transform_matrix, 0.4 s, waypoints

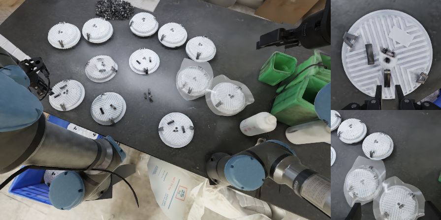R 370 -367 424, 48 0 -88, -2 -100 -1, 88. L 438 522 89, 0 0 -100, -86 -51 0, 22. Camera 74 -5 760, 32 -6 -95, -8 -100 4
right matrix: 0.876 -0.017 0.481 0.370 -0.019 -1.000 0.000 -0.367 0.481 -0.009 -0.877 0.424; gripper: 0.088
left matrix: 0.511 -0.860 -0.002 0.438 -0.860 -0.511 -0.003 0.522 0.001 0.003 -1.000 0.089; gripper: 0.022

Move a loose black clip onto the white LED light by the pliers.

left matrix: 0.515 -0.857 -0.003 0.435 -0.857 -0.515 -0.004 0.528 0.002 0.004 -1.000 0.105; gripper: 0.026
